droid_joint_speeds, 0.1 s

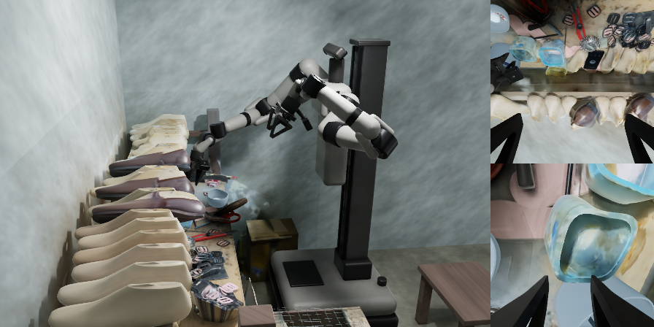R joints -40 17 -48 -81 -37 21 -66, 565 -6 120, 22 22 -95, 91 30 28, 36. L joints 51 84 116 -134 27 -68 -92, 276 247 407, 57 -3 -82, 2 100 -2, 89. Camera 512 1806 859, -9 -94 -34, -100 9 0

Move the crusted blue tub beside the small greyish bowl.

[0.11, -0.33, 0.30, 0.27, 0.26, 0.61, -0.27, 0.59, 0.00, 0.00, 0.00, 0.00, 0.00, 0.00, 0.00, 0.01]
